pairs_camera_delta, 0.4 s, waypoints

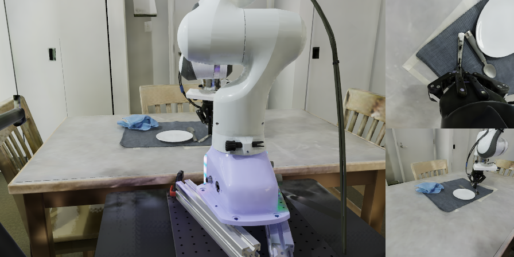R 74 12 1318, 0 96 29, -87 -14 48, 8. Camera 401, 0 -96 -28

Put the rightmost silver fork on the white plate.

position x=+0 y=-45 z=-14 rotation rx=-0.1 ry=+0.0 rz=+0.1 grip=-8
